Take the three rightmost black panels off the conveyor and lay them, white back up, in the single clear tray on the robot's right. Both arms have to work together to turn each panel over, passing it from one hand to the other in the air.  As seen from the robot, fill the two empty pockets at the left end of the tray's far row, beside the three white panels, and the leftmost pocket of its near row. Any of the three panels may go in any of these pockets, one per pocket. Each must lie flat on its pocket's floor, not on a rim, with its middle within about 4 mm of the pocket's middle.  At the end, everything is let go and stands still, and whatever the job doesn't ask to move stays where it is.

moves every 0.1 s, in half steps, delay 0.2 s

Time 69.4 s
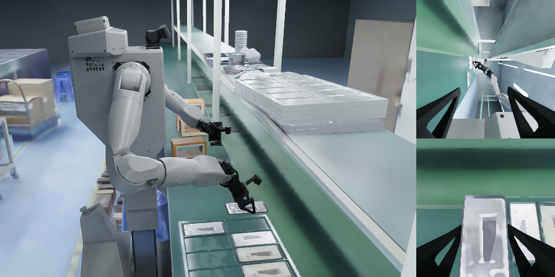C520 R546704590556583509515500401085e433632520 L520670719540501408500400500089e411622813

R509522478 Le494510495
R506516485 Le494510495
R504512489 L496506498
R503512490 L496506498
R504512489 L504498502
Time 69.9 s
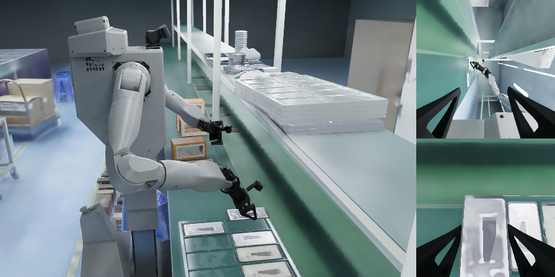C520 R548708586557582508514500401085e433632520 L520670719540500408500400500089e410623812

R504512489 L505494504
R504512489
R504506495
hold
R503498500
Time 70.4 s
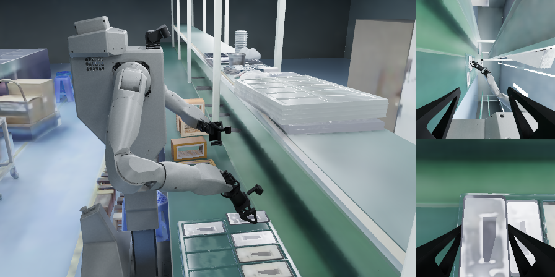C520 R548711583556582508514500401085e433632520 L520670719540500409500400500089e410623812

R503498500
hold
hold
R501506502
R500512500
R500518500
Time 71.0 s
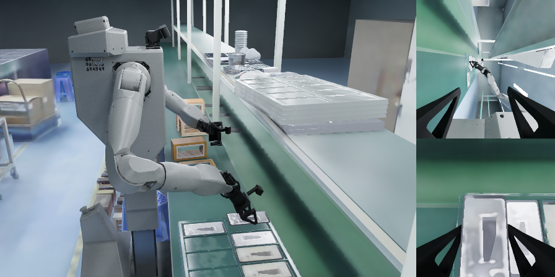C520 R548711583557582508514499401085e433633520 L520670719540500408500400500089e410623812

R501516502
R503508500
R503506500
R504510499
R504510499
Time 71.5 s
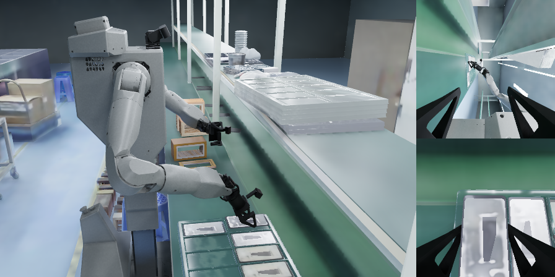C520 R547715584556582508514500401085e432634521 L520670719540500408500400500089e410623812

R501510502
R501504502
hold
hold
hold
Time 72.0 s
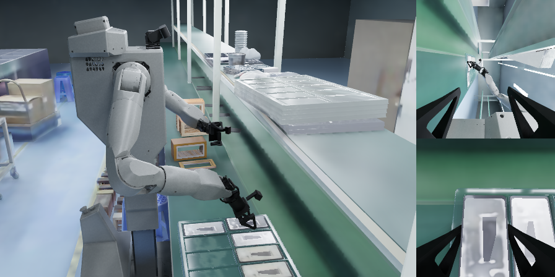C520 R547717584557582508514500401085e432635522 L520670719540500408500400500089e410623812

hold
hold
hold
R500500500500500500514
R500500500500500500506
R500500500500500500505
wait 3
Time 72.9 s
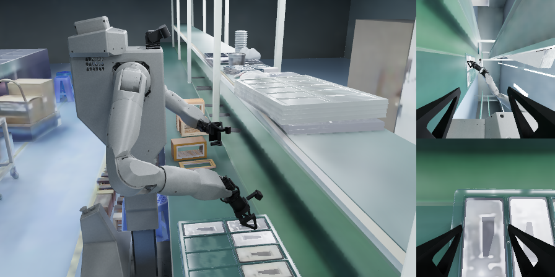C520 R548717583557582507514499401089e432635521 L520670719540500408500400500089e410623812

R500498500
R500496500
R498474501
R497454500
R486430495
R477420483
R456444479496500498500
R458478485e482450473
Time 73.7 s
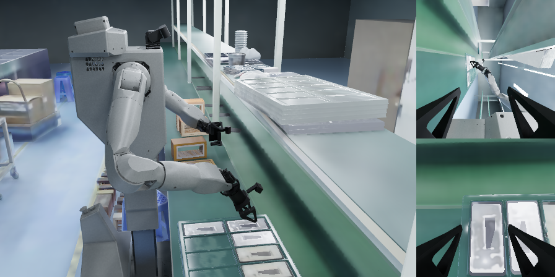C520 R547704584557581509513502401089e432629518 L520670719540500408500400500089e410623812

R452494484e482454476
R460502493
R457496490
R477490490
R475488487
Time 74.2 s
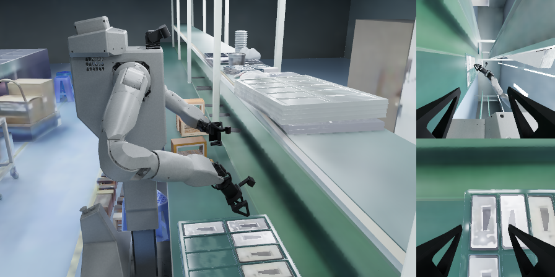C520 R538700581558581509513502401089e429616511 L520670719540500408500400500089e410623812

R473488488499500498500
R461498489
R466500488
R471500492
R476500496e509466493
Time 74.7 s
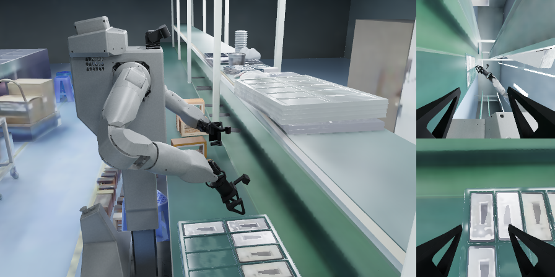C520 R533696578559580508512501401089e430604508 L520670719540500408500400500089e410623812

R476502496e501476494
R476502496498500501500
R471506495
R475510497e449538506
R480512497e458540507
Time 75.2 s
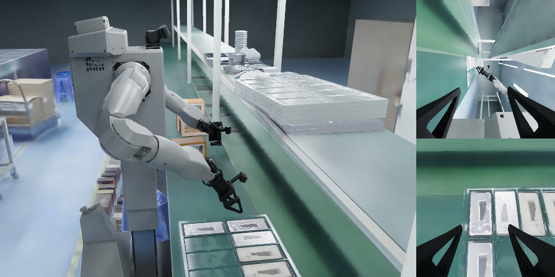C520 R531693577561579508513500401089e430599506 L520670719540500408500400500089e410623812

R491506502
hold
R503496500
R503496500
hold
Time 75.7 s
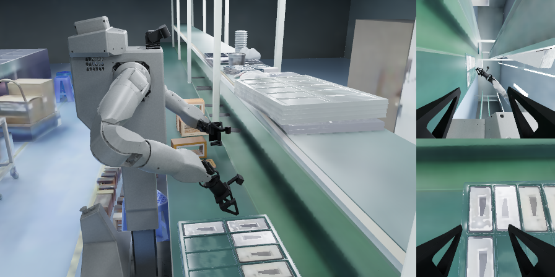C520 R528695577559580508512500401089e425603507 L520670719540500408500400500089e410623812

hold
hold
hold
hold
hold
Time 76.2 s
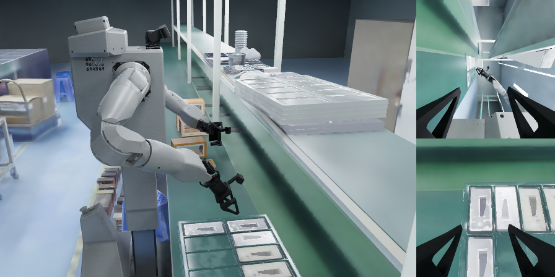C520 R528695577559580508513500401089e425603507 L520670719540500408500400500089e410623812

hold
hold
hold
hold
hold
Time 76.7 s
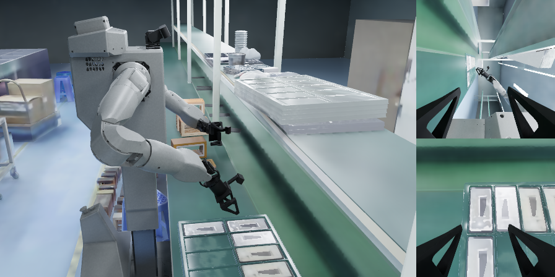C520 R528695577559580508513500401089e425603507 L520670719540500408500400500089e410623812

hold
hold
hold
hold
hold
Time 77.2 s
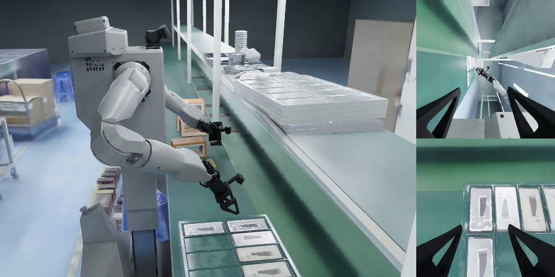C520 R528695577559580508513500401089e425603507 L520670719540500408500400500089e410623812

done
